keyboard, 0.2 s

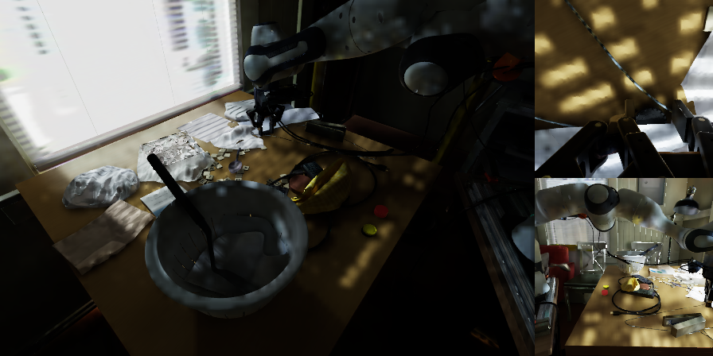R -2 507 859, 1 100 0, -90 1 -43, 39. Camera 520, 0 65 76, 100 0 0

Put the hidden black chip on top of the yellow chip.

> x1
